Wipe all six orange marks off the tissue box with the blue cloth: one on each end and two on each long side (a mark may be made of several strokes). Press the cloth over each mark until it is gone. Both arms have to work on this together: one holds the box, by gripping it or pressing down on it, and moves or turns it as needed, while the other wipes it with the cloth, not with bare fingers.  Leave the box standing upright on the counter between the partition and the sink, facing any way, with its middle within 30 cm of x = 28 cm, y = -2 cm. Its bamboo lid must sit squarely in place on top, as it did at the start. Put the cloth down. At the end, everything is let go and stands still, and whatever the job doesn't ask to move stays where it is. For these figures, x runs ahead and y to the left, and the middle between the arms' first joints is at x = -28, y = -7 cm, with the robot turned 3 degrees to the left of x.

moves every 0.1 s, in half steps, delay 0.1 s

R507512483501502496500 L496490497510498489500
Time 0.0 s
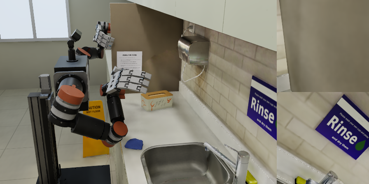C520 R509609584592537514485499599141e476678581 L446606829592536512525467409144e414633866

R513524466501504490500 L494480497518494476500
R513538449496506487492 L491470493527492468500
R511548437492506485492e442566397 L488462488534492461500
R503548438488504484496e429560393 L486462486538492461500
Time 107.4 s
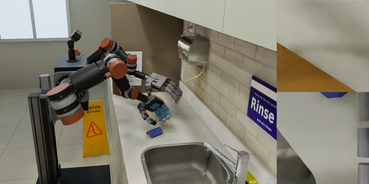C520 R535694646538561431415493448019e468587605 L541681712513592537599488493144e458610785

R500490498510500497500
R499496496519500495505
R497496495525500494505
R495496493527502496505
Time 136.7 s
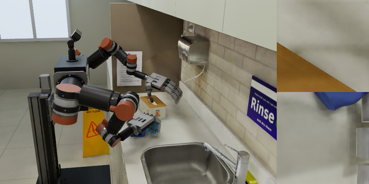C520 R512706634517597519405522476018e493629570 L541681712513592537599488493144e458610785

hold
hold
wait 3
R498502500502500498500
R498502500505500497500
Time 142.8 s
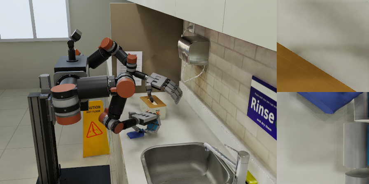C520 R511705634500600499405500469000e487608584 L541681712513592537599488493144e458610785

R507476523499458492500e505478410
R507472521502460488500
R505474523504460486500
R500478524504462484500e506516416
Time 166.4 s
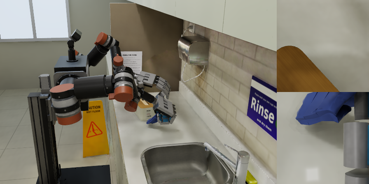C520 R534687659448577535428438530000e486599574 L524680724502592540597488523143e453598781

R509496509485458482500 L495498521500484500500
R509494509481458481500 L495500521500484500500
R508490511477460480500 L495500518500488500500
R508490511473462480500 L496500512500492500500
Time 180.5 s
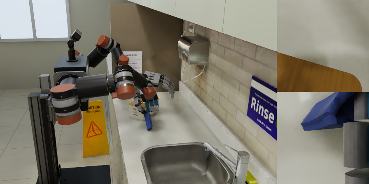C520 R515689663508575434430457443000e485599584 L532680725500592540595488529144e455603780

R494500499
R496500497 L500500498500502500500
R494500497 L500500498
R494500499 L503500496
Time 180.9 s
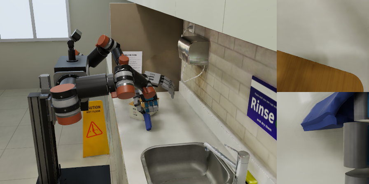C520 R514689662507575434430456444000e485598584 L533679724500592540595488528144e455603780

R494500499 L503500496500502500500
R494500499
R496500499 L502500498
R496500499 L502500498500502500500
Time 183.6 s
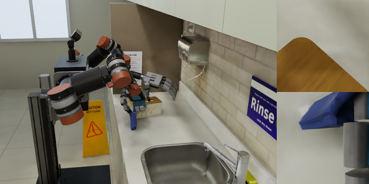C520 R490689666497575434425455452000e475586591 L535679715506592540598487514144e456605780

R462500523500508500500 L498500486500506500500
R464500525500506500500 L496500487500506500500
R466500527500506500500 L496500487500506500500
R469500532500508500500 L494500485500506502500
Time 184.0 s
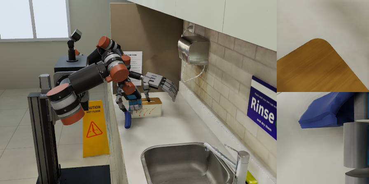C520 R482689672493575434422455457000e468583599 L534679713508592540599487510143e456605779

R471500534500508500500 L494500487500506500500
R473500534500506500500 L494500487500506500500
R477500535500506500500 L494500487500506500500
R478500539500508502500 L494500489500506500500
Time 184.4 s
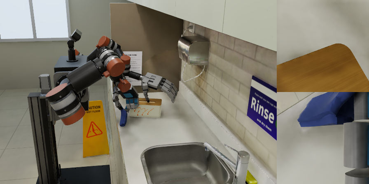C520 R476689679488575435420454461000e461581608 L533679710509591539599487505143e456605780

R480500540500508500500 L493500491500508500500
R485500536500506500500 L493500491500506500500
R489500533500504500500 L493500493500504500500
R488502527500506500500 L493500493500504500500
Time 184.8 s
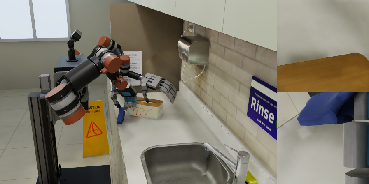C520 R474689687486576437419455464000e457583614 L532679708511591539599487501143e456605780

R483502522497508504500 L495500495498504500500
R483506508495506505500e541532498 L496500497
R486504502499504506500
hold
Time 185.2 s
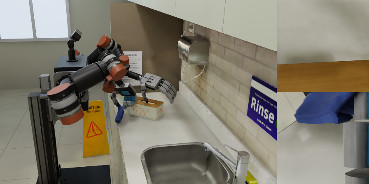C520 R472689690483575437418453467000e463588614 L531679707512592538599487499143e456605781

hold
hold
R500500498
R501500494
R506500485
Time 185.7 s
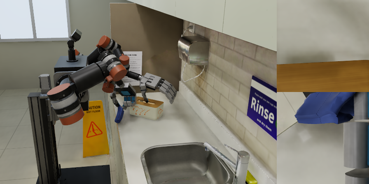C520 R472689689482575437418453467000e465588613 L531679707512592538599487499143e456605781

R512500475e535510471
R507502465497512504500e529506470 L502500502
R498504457496526512500 L503500505
R503502440494540515500 L501500508500498500500
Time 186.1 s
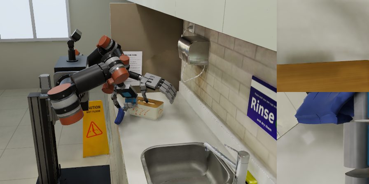C520 R473690682473573438417450476000e468588608 L531679708512592538599487499143e456605781

R505502426491552517500 L497502510500494500500
R508500430494554515500 L493502509500492500500
R511496437496552512500e516492462 L493502509502494500500
R512494445496554512500e518496462 L495500507502496500500
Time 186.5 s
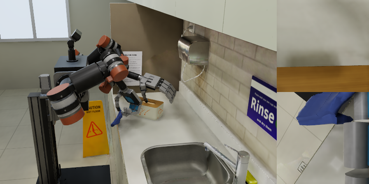C520 R475690667442566452421440513000e468584602 L530680710510592539599488504143e456605781

R511494455498554512500 L495500505500496500500
R513494464501552510500 L498502502
R516494470503550508500 L502504500
R515492480503548508500 L502504502
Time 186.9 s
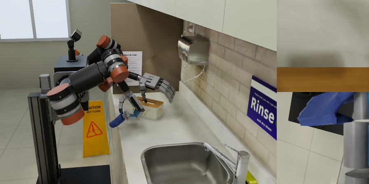C520 R477689659422560481438433542000e470582597 L530680711509592539599488506143e456604780

R516492486503548508500 L502504502
R515494494505548509500e512504486 L502504502
R514494498504548511500e514508486 L502504502
R510494503506548511500
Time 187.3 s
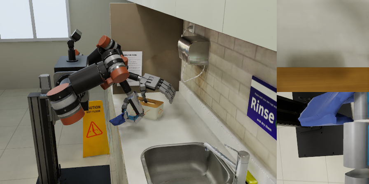C520 R480687657417554514463428559000e471582594 L530681711509592539599488506143e456605780

R509494505507548509500 L500502502
R507494505504550511500 L502502502
R507494507506552513500 L502502502
R505494507506552513500
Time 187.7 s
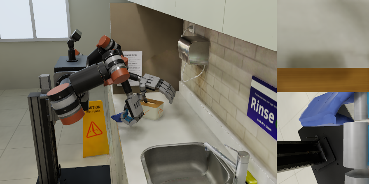C520 R482686658425545548494423564000e471582594 L530682711509592539599488506143e456605781

R505496507504554511500
R503498508503554510500
R501498508502554512500e510510499
R503500510504556513500e512512500
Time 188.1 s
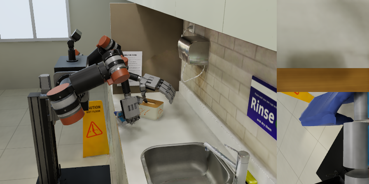C520 R483685660449538577528422557000e472583594 L530682711509592539599488506143e456605781

R503502510504554513500
R504506515502554512500
R503508519502554512500
R503512523502552512500
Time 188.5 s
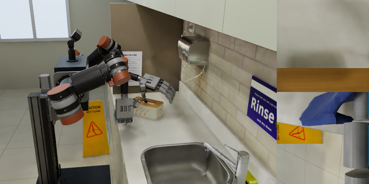C520 R484686663484532593556425536000e473586596 L530682711509592539599488506143e456605781

R506514527502550514500
R505516535504550515500
R502518541504550515500
R500518540504544517500
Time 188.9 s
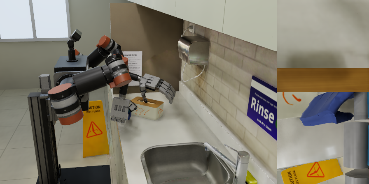C520 R485689669514530594571431511000e474589601 L530682711509592539599488506143e456605781

R500518540504540517500
R499516532502532512500
R497512524503522510500
R498506512501512504500
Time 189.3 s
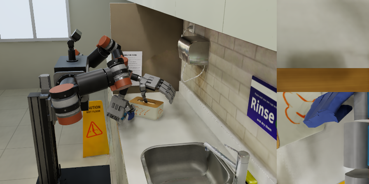C520 R485693678538531587579440487000e475595606 L530682711509592539599488506143e456605781

hold
hold
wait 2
R504500503502504498500 L500502500
R508500503504510499500
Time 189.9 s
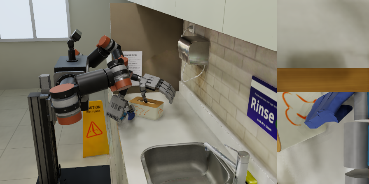C520 R486693678541530586578440484000e475595606 L530682711509592539599488506143e456605781

R510500503507512497500
R511500508507514497500
R509500507504508499500
R505500507
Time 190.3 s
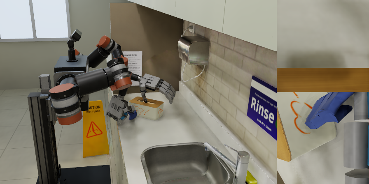C520 R488693680548526584576439475000e475595606 L530682711509592539599488506143e456606781

R503500505
hold
hold
hold
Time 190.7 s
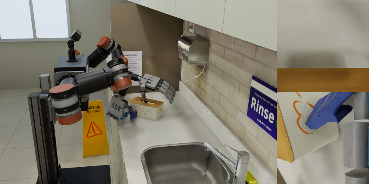C520 R488693680548526584576439475000e475595606 L530682711509592539599488506143e456606781

hold
R502500502
R501500504
R501500504
hold
R502500502
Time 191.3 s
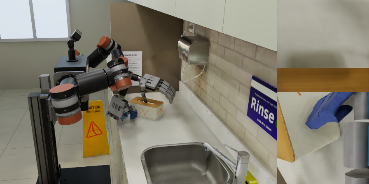C520 R488693681548526584576439475000e475595606 L530682711509592539599488506143e456606781

R503500505
R503500505
R501500504
R501500504
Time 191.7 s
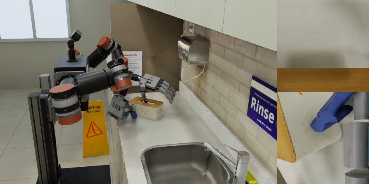C520 R489693682548526584576439475000e475596607 L530682711509592539599488506143e456606781

hold
R501500504
R503500505
R503500505
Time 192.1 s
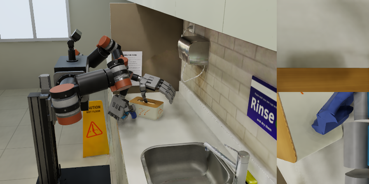C520 R489693682548526584576439475000e475596608 L530682711509592539599488506143e456606781

R503500505
hold
R502500502
R501500504
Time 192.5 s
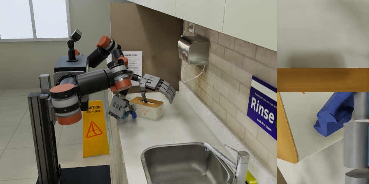C520 R490693683548526584576439475000e475597608 L530682711509592539599488506143e456606781

hold
hold
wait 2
R499500494
R496500485
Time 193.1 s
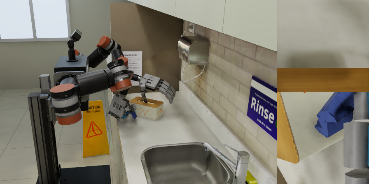C520 R490693683548526584576439475000e475597608 L530682711509592539599488506143e456606781

R498498473
R501498464
R517500466496498497500
R532500472497496495500
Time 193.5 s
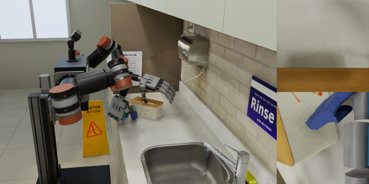C520 R490693676547526584575439477000e476595603 L530682711509592539599488506143e456606781

R536500477499496496500
R536500477497498495500
R533500479497498495500
R533500479499496496500
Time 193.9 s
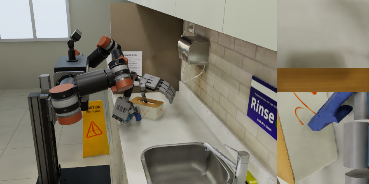C520 R498693672546526585574436480000e478595601 L530682711509592539599488506143e456606781

R533500483
R532500487498500498500
R523500493
R519500497
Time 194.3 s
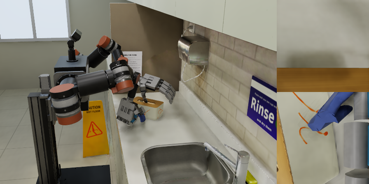C520 R504693669545526585573434481000e479596599 L530682711509592539599488506143e456606781

R510500499
hold
hold
hold
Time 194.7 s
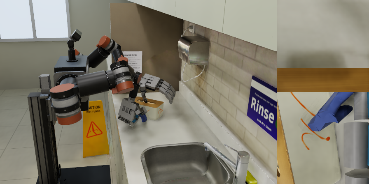C520 R506693669545526585573434481000e480597599 L530682711509592539599488506143e456606781

hold
R502500502
hold
R502500502
R503500505
R503500505
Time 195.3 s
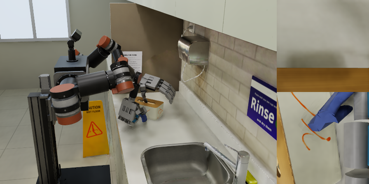C520 R506693669545526585573434481000e480597600 L530682711509592539599488506143e456606781

R503500505
R503500505
R503500505
R503500505
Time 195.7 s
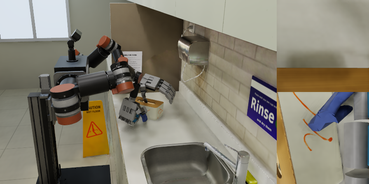C520 R507693670545526585573434481000e480598600 L530682711509592539599488506143e456606781

R503500505
R503500505
hold
R502500502
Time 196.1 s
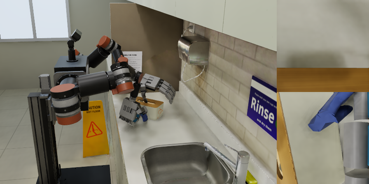C520 R507693671545526585573434481000e480598601 L530682711509592539599488506143e456606781

R504500503
R503500505
R503500505
R503500505
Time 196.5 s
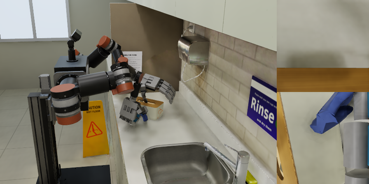C520 R508693671545526585573434481000e480599601 L530682711509592539599488506143e456606781

R501500504
R501500504
R501500504
R501500504
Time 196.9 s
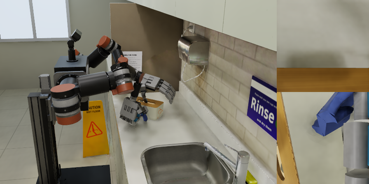C520 R508693672545526585573434481000e480599602 L530682711509592539599488506143e456606781

R503500505
hold
hold
hold
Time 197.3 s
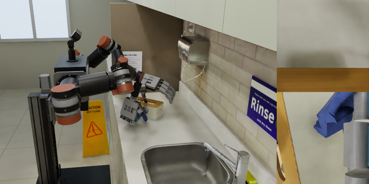C520 R508693673545526585573434481000e480599602 L530682711509592539599488506143e456606781

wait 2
R497500493
R494500487
R496496475
R497492463
R507492465495492493500
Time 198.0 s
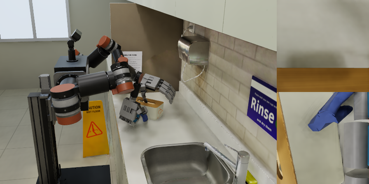C520 R507692668545526585573434482000e480597599 L530682711509592539599488506143e456606781

R512494471492482489500
R519494468486470484500
R528492462483462477500
R535492469485460480500
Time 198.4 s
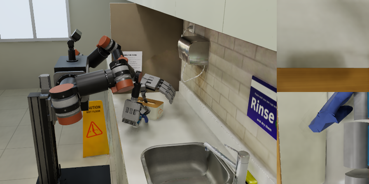C520 R511691661529530591565424504000e479594597 L530682711509592539599488506143e456606781

R540492474484460484500
R545492480486460486500
R550492487488460488500
R558494492488460486500
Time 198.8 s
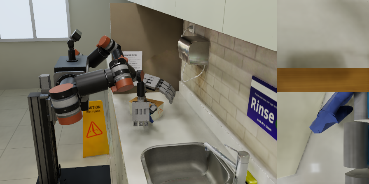C520 R520689657506537593553420529000e479594598 L530682711509592539599488506143e456606781

R561494497486460484500e515528506
R563490499485460482500e513528510
R562490503485462480500
R564490505484462473500
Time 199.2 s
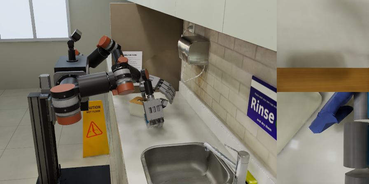C520 R535687656480550584525419554000e481600600 L530682711509592539599488506143e456606781

R562490507484460471500
R557490510488462472500
R557490514490462472500
R551496524497462477500e517518478
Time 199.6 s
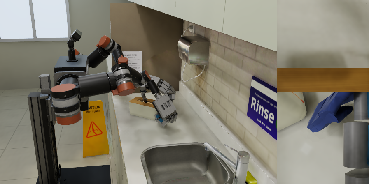C520 R546685658470562573494423563000e481602601 L530682711509592539599488506143e456606781

R548500531507462481500e525524467
R542508543520460491500
R541510550527460496500
R537512554535466499500
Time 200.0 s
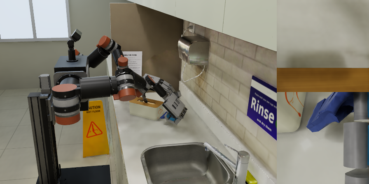C520 R558685669453558567464419545000e487609595 L530682711509592539599488506143e456606781

R529516553536470501500
R522514544532476503500
R515514535528484504500
R507508519516492502500
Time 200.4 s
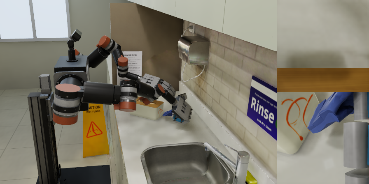C520 R562687679439541568458410516000e491620592 L530682711509592539599488506143e456606781

R501504504
hold
hold
R499498504505500505500
R499496506509500507500
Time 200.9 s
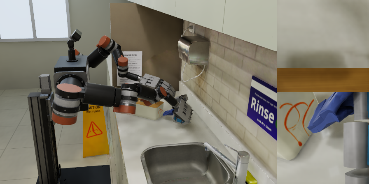C520 R563688680438538569459410514000e492624592 L530682711509592539599488506143e456606781

R497494508513500510500
R493494509512500512500
R493496509507502507500e494492513
R493500507e491480517
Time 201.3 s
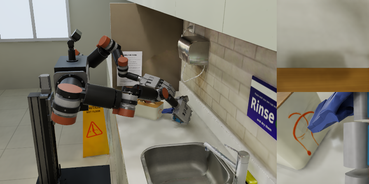C520 R561687682436527572467406506000e492626592 L530682711509592539599488506143e456606781

hold
hold
hold
hold
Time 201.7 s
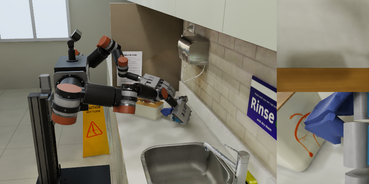C520 R561687682436528571466406507000e491624594 L530682711509592539599488506143e456606781

hold
R498498500
R498498502
R498500502
